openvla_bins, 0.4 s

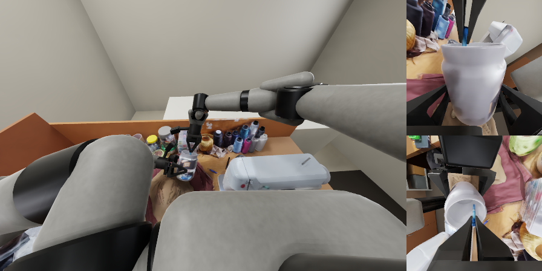R -60 72 565, -19 94 30, -12 -32 94, 6. L -88 155 560, 97 19 11, 9 12 -99, 86. Base. Camera 653, 0 -70 -72

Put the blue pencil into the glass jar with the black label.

126 130 127 127 127 128 0 128 128 128 128 128 128 129 128 128 128
